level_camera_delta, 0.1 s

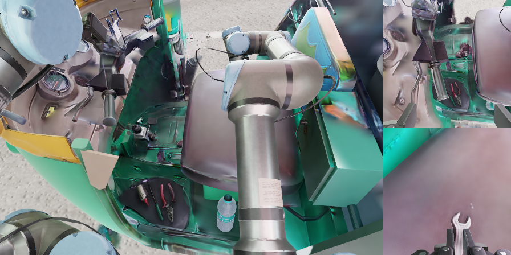R 218 788 834, 29 82 -49, -86 -1 -51, 14. L -252 303 519, 4 87 50, 100 1 -9, 87. Camera 840, -3 74 67, 100 5 0

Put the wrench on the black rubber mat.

R469460496506490501486 L500500500500500500501
